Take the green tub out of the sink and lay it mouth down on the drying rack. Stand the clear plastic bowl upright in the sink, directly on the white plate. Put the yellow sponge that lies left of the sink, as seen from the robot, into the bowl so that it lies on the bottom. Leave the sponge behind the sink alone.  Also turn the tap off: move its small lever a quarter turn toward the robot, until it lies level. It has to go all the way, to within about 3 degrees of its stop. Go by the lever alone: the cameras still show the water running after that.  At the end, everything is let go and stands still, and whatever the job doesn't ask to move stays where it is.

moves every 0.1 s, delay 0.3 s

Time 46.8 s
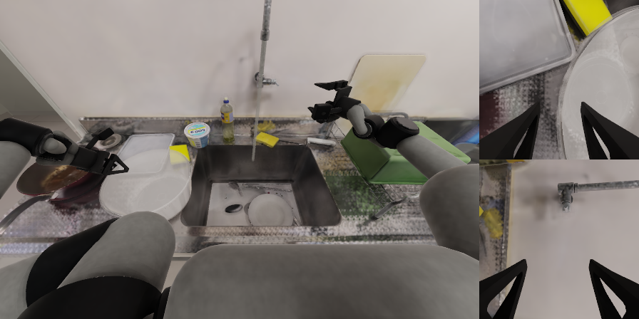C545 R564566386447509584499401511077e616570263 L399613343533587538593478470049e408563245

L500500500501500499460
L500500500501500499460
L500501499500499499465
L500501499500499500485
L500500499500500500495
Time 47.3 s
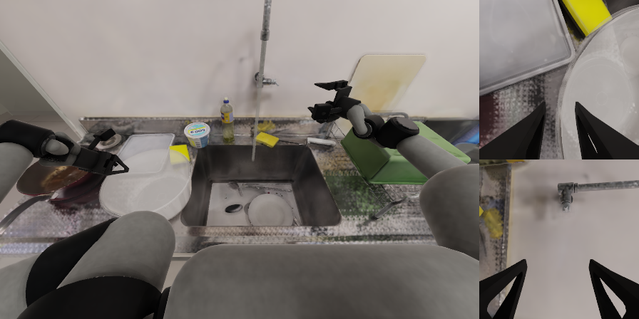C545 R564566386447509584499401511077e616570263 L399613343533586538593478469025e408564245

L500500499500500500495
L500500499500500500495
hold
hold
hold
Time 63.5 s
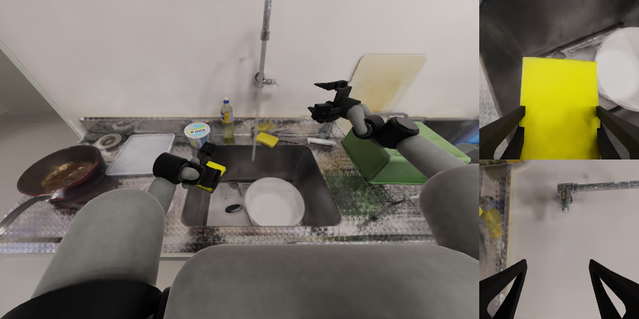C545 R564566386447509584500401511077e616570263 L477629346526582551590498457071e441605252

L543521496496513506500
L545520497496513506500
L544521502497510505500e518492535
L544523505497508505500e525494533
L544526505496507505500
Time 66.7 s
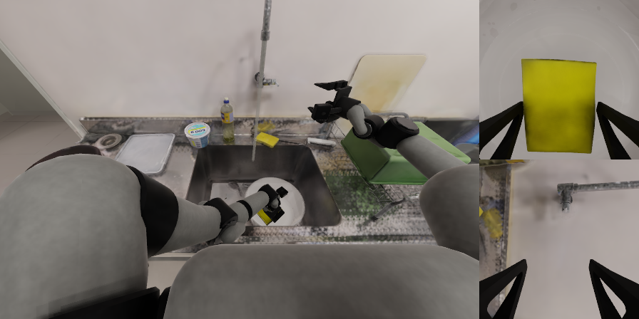C545 R564566386447509584500401510077e616570263 L540696346524595518562499422088e488594288

hold
L499488499
L499477498
L494466498
L488462497
L486458493
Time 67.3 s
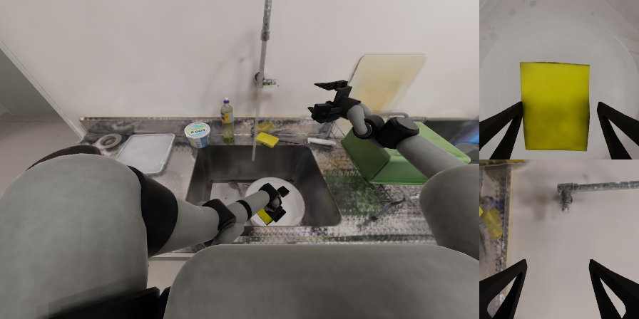C545 R564566386447509584500401510077e616570263 L542693345526595517562498421088e485594288

L485455491
L479455489
L475457489501499501500
L468461490502497499500
L464464491502495498500
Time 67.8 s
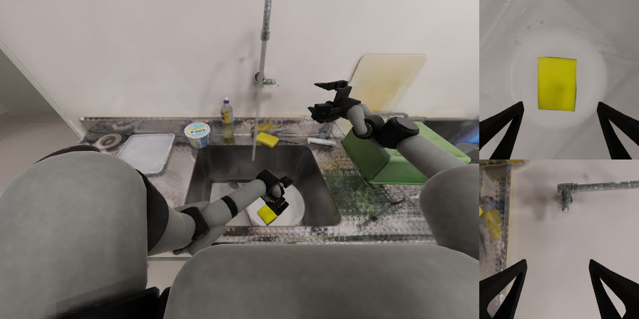C545 R564566386447509584500401510077e616570263 L539670342526595518562498421088e470597284

L460469489502495498500
L462468489502495497500
L468473490501496498500
L473479491501497499500
L486489493e493503487
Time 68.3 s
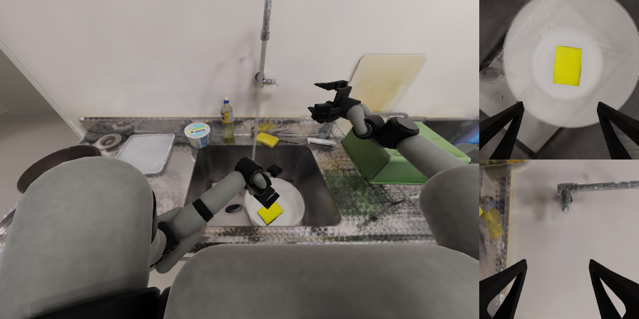C545 R564566386447509584500401510077e616570263 L524649340529592525567499426088e455599276

L494498496e499503493
L500502496
L500500498
hold
hold
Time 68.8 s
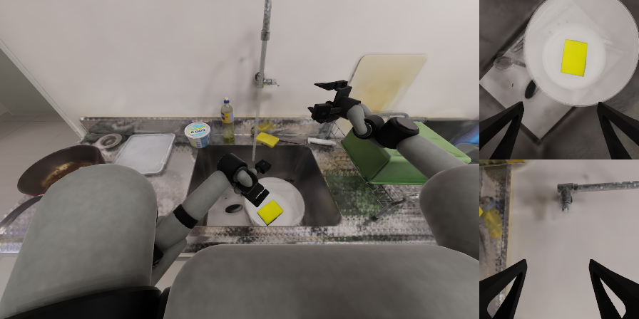C545 R564566386447509584500401510077e616570263 L515642337529591528570499428088e448601270

hold
hold
hold
hold
hold
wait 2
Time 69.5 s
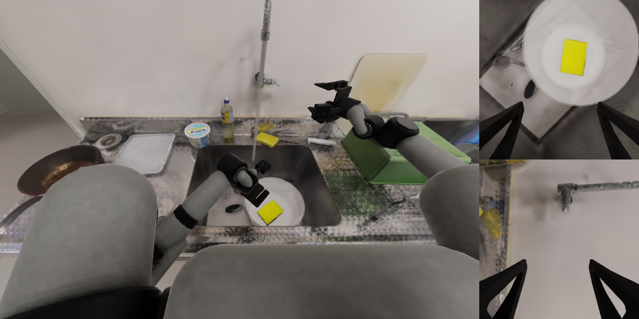C545 R564566386447509584500401510077e616570263 L515642337530592527569499428088e449601270

hold
hold
hold
hold
hold
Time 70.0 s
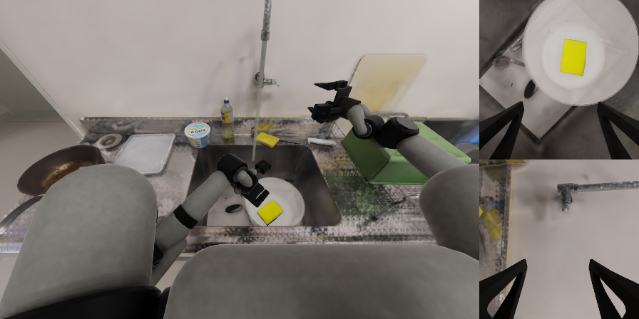C545 R564566386447509584500401510077e616570263 L515642337530592527569499428088e449601270

done
